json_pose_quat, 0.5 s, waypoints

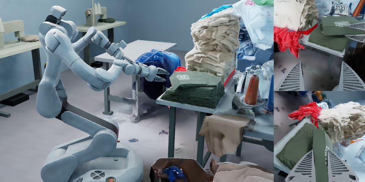R 491 187 167, 76 56 -34, 42 -1 91, 41. L 278 353 182, 76 0 -65, 0 -100 -1, 119. Base. Camera 338 -1857 806, -2 94 -34, 100 2 0
{"right": {"position": [0.491, 0.187, 0.167], "rotation": [0.192, 0.460, 0.678, 0.540], "gripper": 0.041}, "left": {"position": [0.278, 0.353, 0.182], "rotation": [0.004, -0.908, 0.003, -0.418], "gripper": 0.119}, "base": [0.000, 0.000, 0.000]}

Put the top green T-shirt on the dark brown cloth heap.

{"right": {"position": [0.492, 0.191, 0.159], "rotation": [0.236, 0.425, 0.666, 0.566], "gripper": 0.042}, "left": {"position": [0.278, 0.353, 0.181], "rotation": [0.005, -0.908, 0.003, -0.418]}}
